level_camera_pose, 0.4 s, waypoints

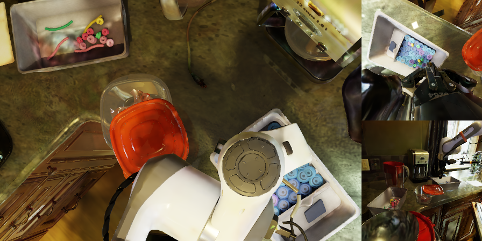R 0 871 -27, 0 100 -1, -92 0 40, 13. Camera 999, -15 99 5, 99 16 0
R500718243500600499408500540013

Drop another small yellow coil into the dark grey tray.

R470715268499600499408500540000
